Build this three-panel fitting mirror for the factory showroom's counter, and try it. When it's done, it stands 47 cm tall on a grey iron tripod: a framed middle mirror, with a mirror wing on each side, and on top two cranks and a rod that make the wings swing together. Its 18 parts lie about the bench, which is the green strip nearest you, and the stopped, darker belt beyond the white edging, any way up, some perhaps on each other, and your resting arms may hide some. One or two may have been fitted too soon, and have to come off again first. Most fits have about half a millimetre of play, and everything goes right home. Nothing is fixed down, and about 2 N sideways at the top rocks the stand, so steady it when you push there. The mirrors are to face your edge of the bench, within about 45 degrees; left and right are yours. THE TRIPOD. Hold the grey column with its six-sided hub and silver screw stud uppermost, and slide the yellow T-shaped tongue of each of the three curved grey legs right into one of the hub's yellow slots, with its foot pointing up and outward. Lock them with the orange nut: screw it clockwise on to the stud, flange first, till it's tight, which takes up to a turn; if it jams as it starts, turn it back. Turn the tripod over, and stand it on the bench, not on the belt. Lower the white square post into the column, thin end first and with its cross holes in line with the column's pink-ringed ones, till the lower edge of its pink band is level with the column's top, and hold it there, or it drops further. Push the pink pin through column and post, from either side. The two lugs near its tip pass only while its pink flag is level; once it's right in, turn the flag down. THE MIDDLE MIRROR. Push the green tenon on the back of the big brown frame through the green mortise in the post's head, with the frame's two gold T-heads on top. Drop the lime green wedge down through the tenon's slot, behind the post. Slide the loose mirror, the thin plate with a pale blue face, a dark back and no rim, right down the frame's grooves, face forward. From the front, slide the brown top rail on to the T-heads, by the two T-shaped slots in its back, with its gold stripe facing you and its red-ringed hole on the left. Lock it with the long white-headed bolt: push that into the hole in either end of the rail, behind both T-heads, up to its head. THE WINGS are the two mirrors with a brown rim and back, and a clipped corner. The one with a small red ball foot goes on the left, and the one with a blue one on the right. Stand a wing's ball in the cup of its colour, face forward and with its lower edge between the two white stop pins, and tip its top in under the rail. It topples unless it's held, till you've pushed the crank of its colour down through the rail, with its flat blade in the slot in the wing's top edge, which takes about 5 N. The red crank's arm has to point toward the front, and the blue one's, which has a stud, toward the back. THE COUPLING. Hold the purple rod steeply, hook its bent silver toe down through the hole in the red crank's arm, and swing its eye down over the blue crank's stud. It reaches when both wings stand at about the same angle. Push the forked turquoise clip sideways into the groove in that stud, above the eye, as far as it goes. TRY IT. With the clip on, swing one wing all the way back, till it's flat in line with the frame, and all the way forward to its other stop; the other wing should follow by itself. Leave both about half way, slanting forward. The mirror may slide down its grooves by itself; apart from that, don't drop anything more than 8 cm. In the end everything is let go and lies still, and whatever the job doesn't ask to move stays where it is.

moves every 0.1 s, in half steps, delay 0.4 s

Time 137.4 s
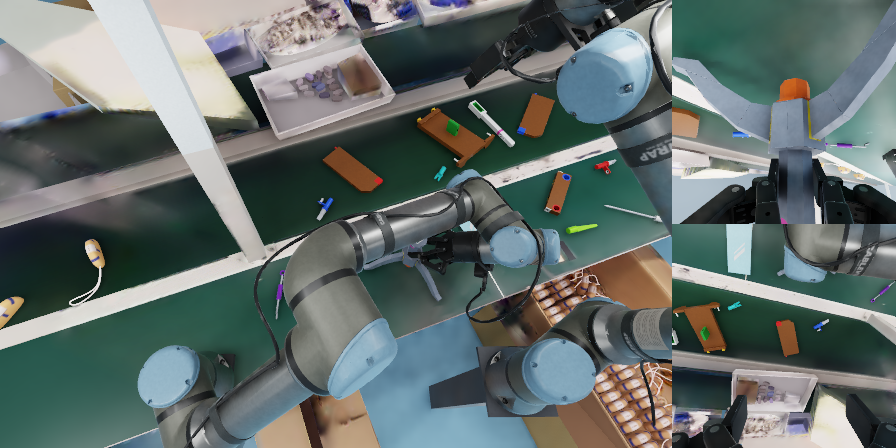C562 R560620386470592526419490442088 L542727351421557522476503403032

L500510500
L500508500
L500510500
L500510500
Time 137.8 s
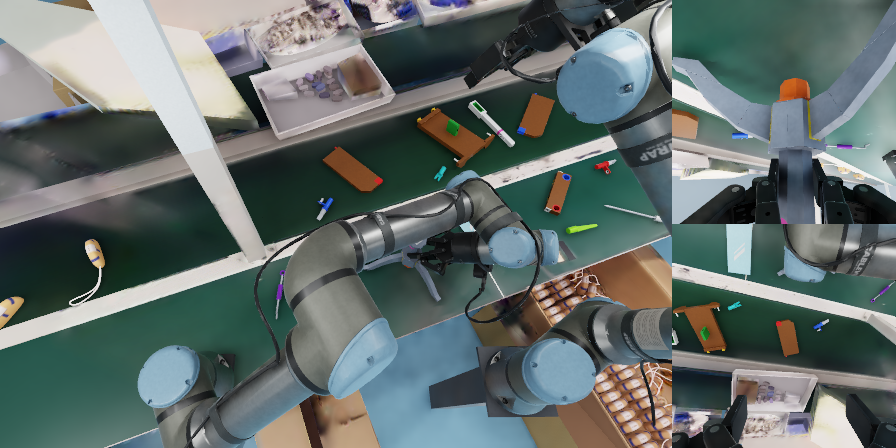C562 R560620386470592526419490442088 L543728351421557521477503403032

L497510500
L497508500
L497508500
L499506498
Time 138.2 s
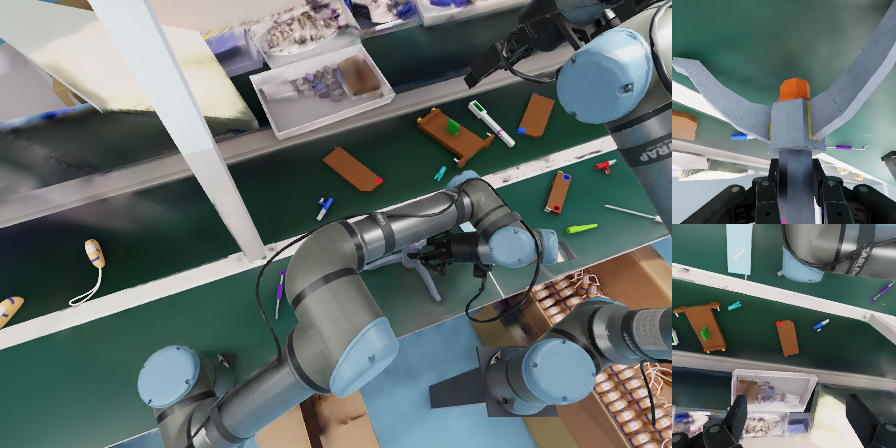C562 R560620386470592526419490442088 L543728351421558521477503403032

L499506498
L499506498
L499506498
L499506498
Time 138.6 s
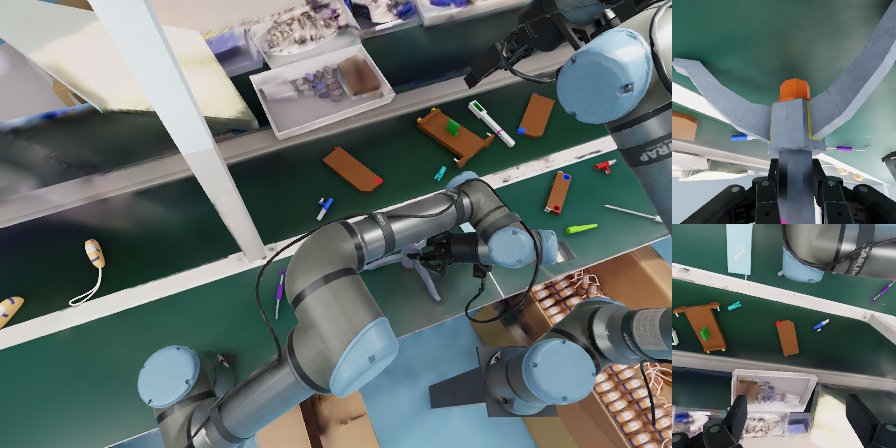C562 R560620386470592526419490442088 L543729351421558521477503403032

L499506498
L499506498
L499506498
L499506498
L499506498
L499506498
L499506498500500503520
L499506498500500503520
L500506500500500503520
L501506502500500500515
L501504502
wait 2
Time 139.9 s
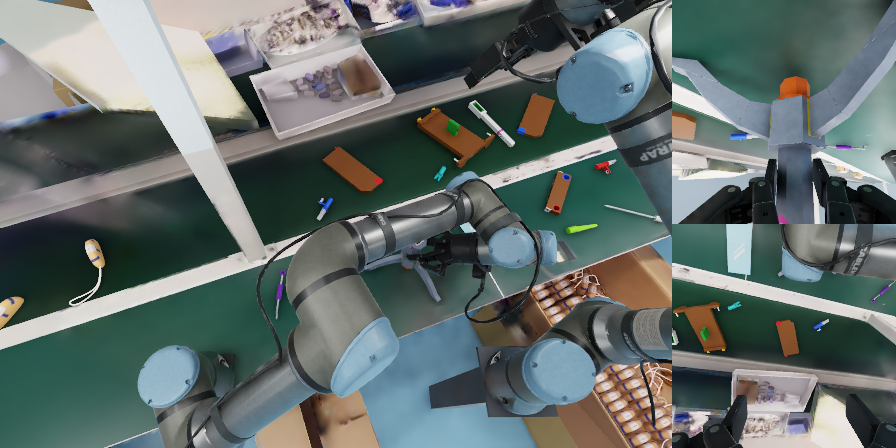C562 R560620386470592526419490442088 L542729351420557521477503403048

hold
hold
hold
hold
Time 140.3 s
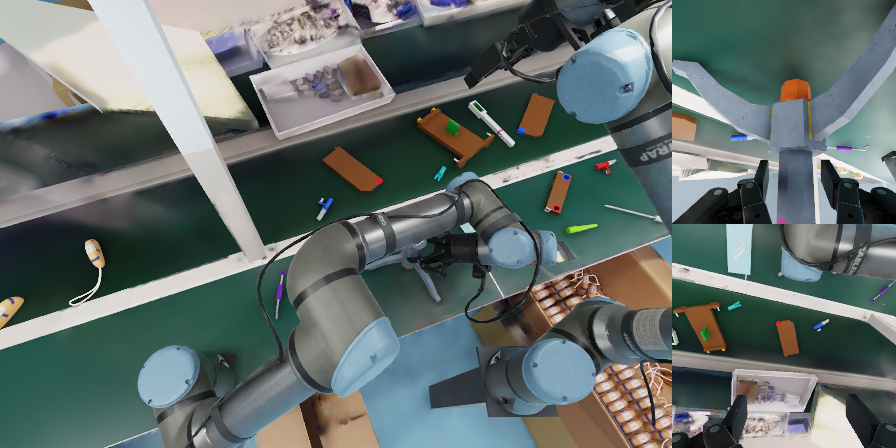C562 R560620386470592526419490442088 L542729351420557521477503403052

hold
L510494497
L520486493
L529482492
L527482490
L522486494
L518488494500500500536
L515490494500500500536
L511494495500500500536
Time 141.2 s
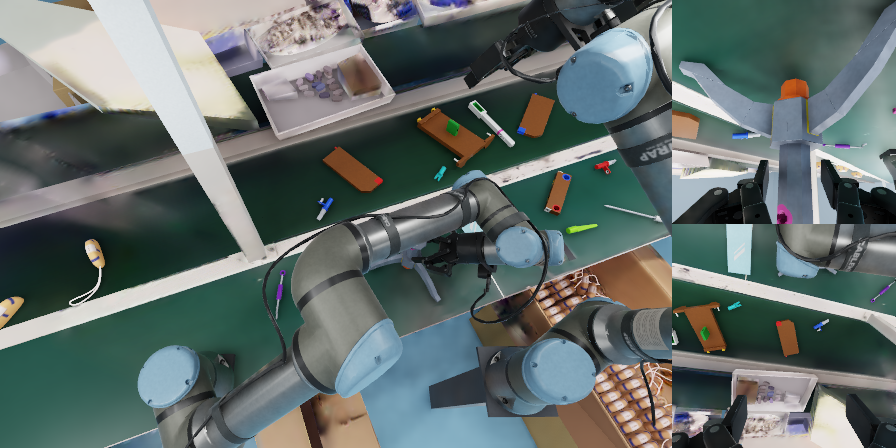C562 R560620386470592526419490442088 L546727350420557521477503403052

L505498496500500500524
L500500500500500500512
hold
hold
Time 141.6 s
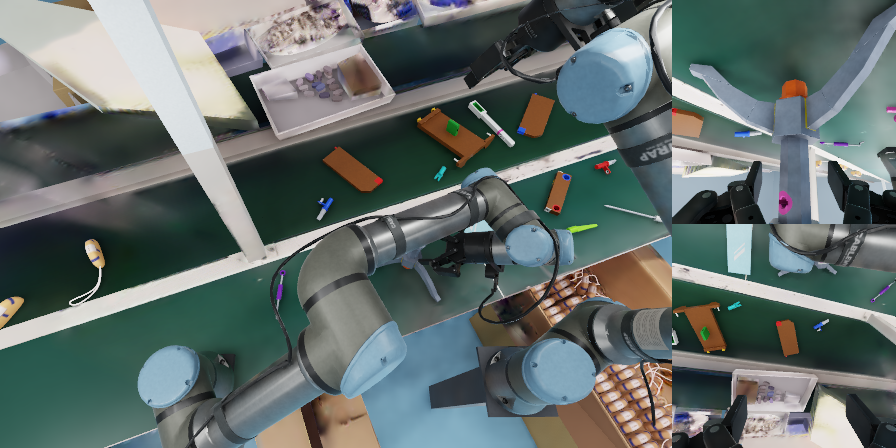C562 R560620386470592526419490442088 L549725349420557521477503403075

hold
L507466480498510501500
L525384430498538507500
L540284365496572515500
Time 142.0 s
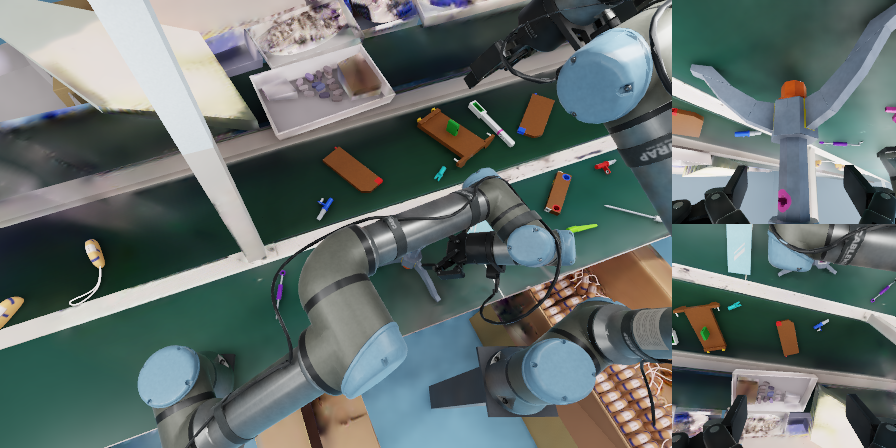C562 R560620386470592526419490442088 L549725349420557521477503403088

L530326392499558513500
L519310377501564514500
L508314378502562516500
L505336388501556514500
L497402435501532509500
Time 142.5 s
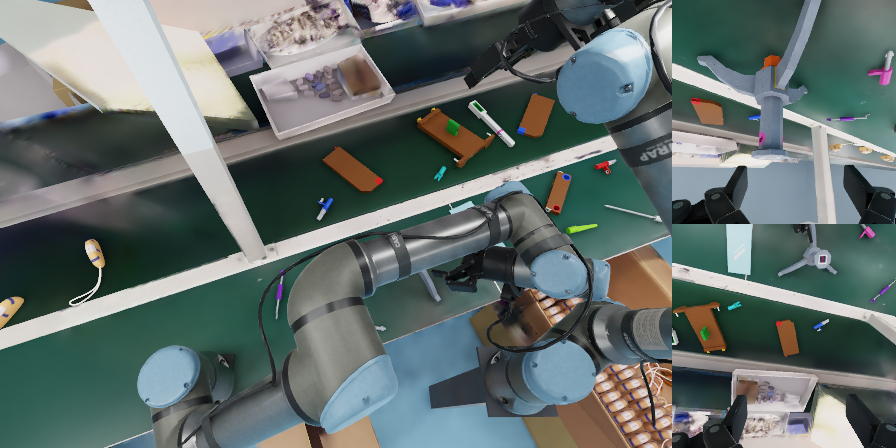C562 R560620386470592526419490442088 L555697332427552545447499415088

L497468480500512503500
L499472481501508502500
hold
hold
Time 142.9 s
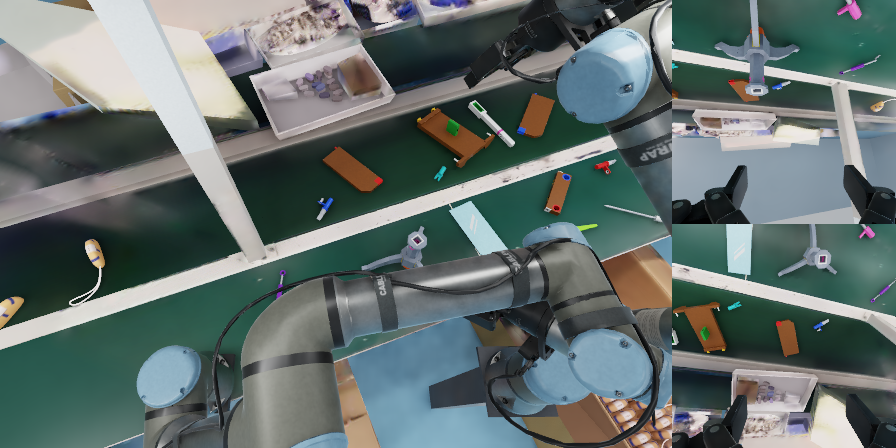C562 R560620386470592526419490442088 L556674316439546564426494433088

hold
hold
L501514454501502504500
L496540355506506515500
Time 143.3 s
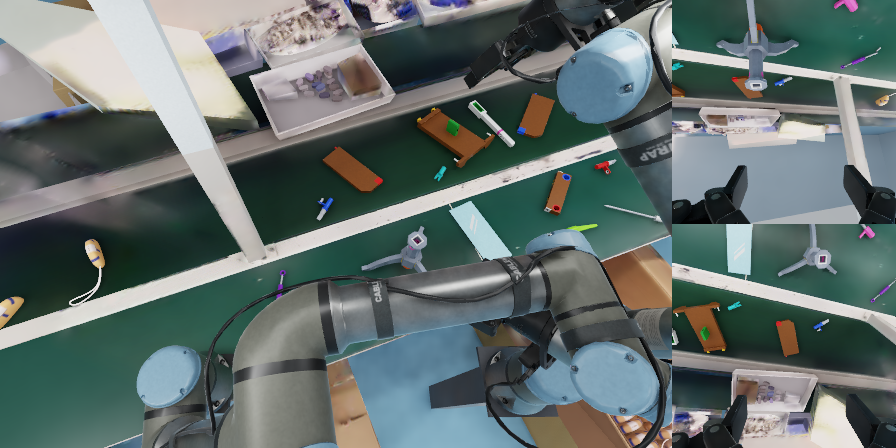C562 R560620386470592526419490442088 L555670314441546566423494436088

L482558265515510524500
L475548278516510523500
L483524381511506512500
L494506468
hold
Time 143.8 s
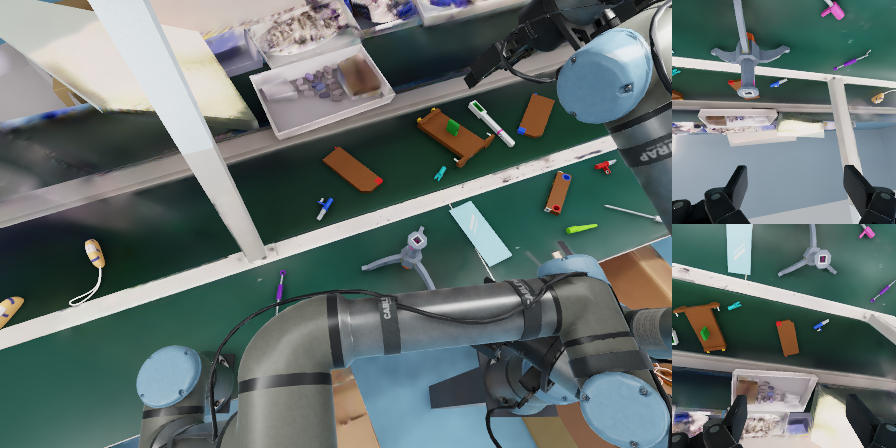C562 R560620386470592526419490442088 L554676293440539570422490438088

hold
hold
hold
R495504504498502501500
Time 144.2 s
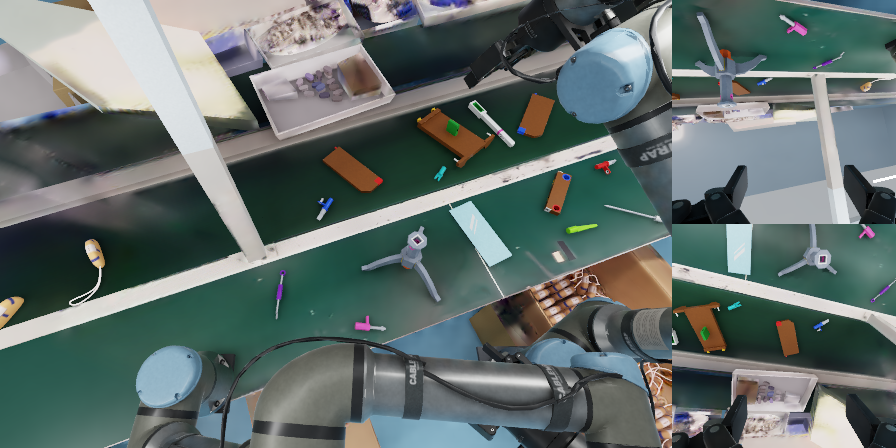C562 R560620386470592526419490442088 L552679278440532573421489440088

R482516513496506501500
R460536527491512501500
R438560540487518502500
R419584549483524500500
R403604553480530500500
R387624555477534499500
R376644553477538499500
R371660547476540498500
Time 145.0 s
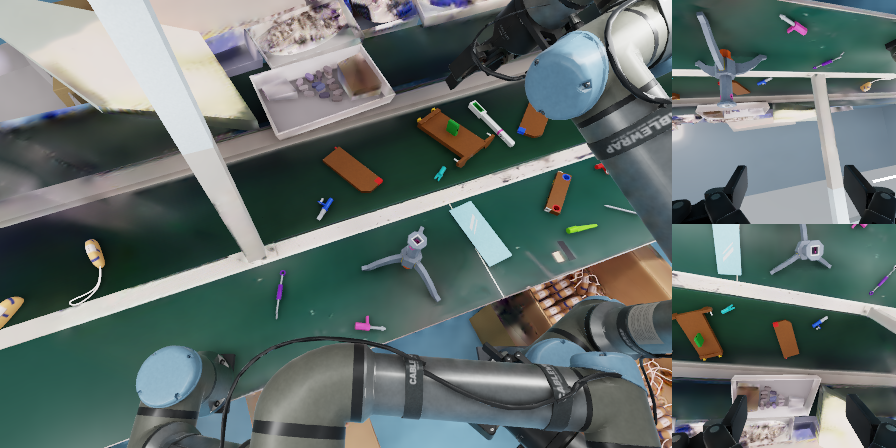C562 R551629392471593523414485451088 L552679278440532573421489440088

R368676537476544495500
R367688525475546493500
R371696513477548492500
R377700501479546491500
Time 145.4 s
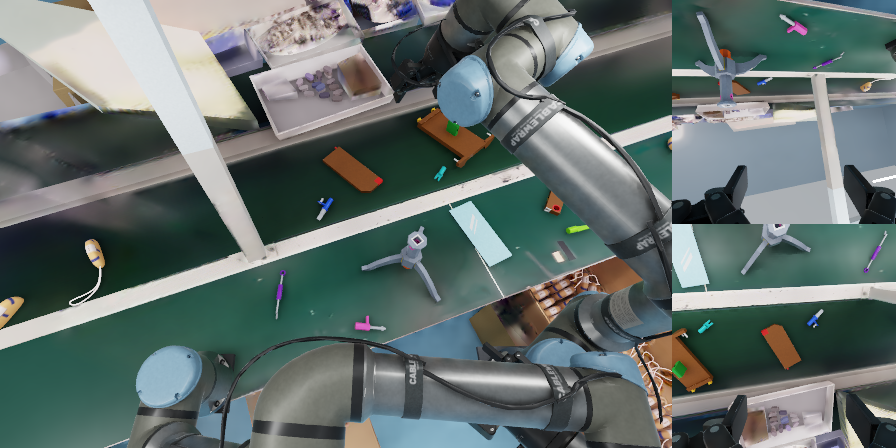C562 R529653402476596515405481475088 L552679278440532573421489440088

R387702488482546489500
R397700478483544487500
R413692469488544487500
R428678466491540487500
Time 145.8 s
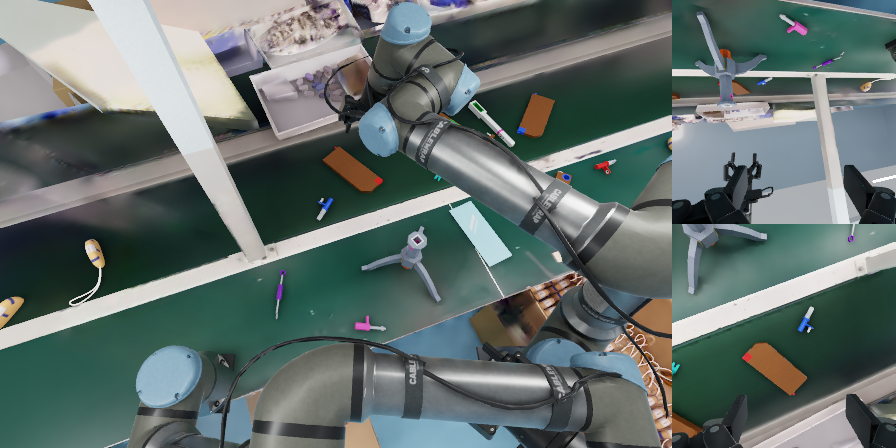C562 R506687405484598507402483506088 L552679278440532573421489440088

R443662462491536487500
R454640464492530489500
R466616468496524491500
R476586473498518494500
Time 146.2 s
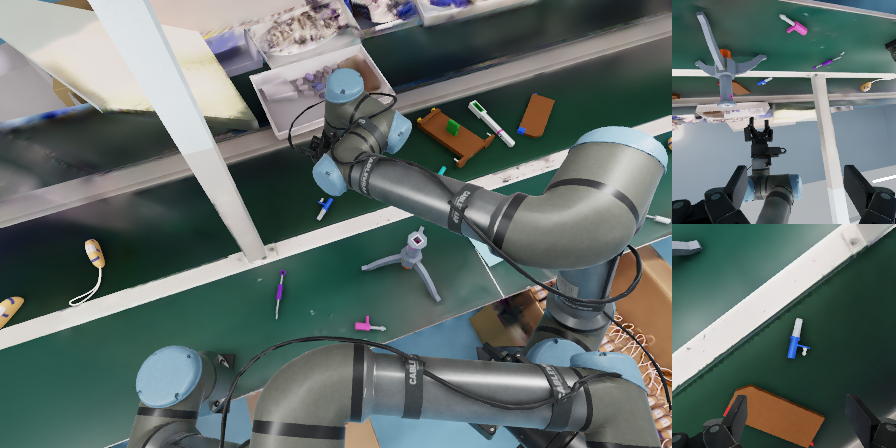C562 R490722401493600502406492534088 L552679278440532573421489440088

R487554482499512496500
R494524492
R498508497
hold
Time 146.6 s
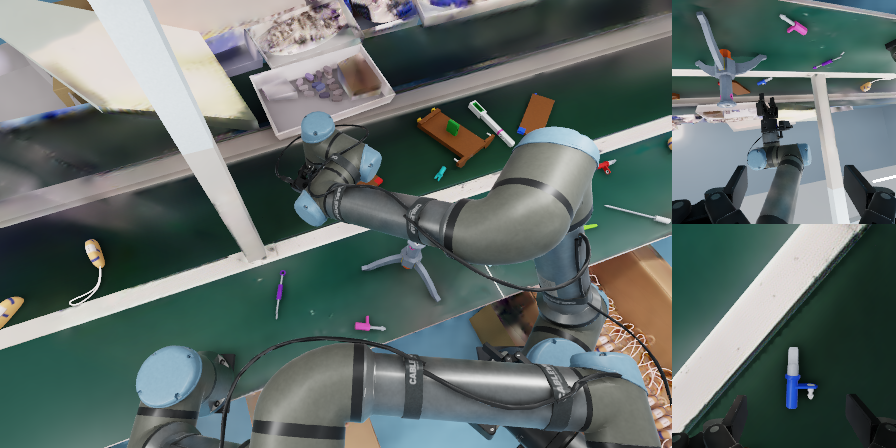C562 R483744395499600499413499549088 L552679278440532573421489440088

hold
hold
hold
R501512502500498500460
